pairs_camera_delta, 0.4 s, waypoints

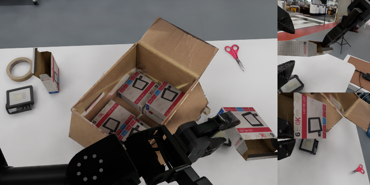R 330 117 639, -41 -5 91, 91 3 41, 3. L 218 89 630, 82 -13 55, -29 73 61, 61. Camera 838, 0 -48 -88

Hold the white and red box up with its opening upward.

R: position x=+0 y=-3 z=-2 rotation rx=+0.4 ry=+0.2 rz=-0.3 grip=-3 | L: position x=+21 y=-3 z=+12 rotation rx=+0.3 ry=+0.2 rz=+0.1 grip=+1
